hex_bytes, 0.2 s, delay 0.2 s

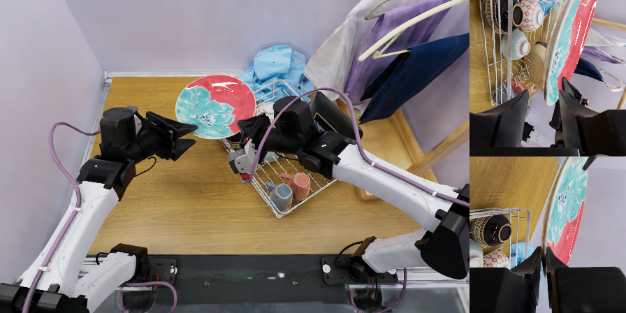R 15 598 429, -80 45 40, -36 -89 28, 6. L -114 597 406, 54 42 73, 22 -90 37, 41. Camera 853, 0 87 49, 100 0 0

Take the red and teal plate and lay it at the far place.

806805800800800800FFF7FE7FC82C800800800898
